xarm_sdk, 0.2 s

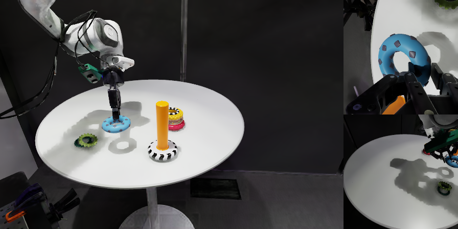R 503 138 106, -33 -48 -82, 48 66 -58, 30. Camera 186 -479 482, 61 63 -49, 72 -70 -1
arm.set_servo_cartesian([503.4, 137.9, 105.8, -144.6, 0.8, 144.2])
arm.set_gripper_position(286)

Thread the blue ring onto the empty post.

arm.set_servo_cartesian([537.2, 117.1, 201.8, -140.2, 0.3, 153.1])
arm.set_gripper_position(93)
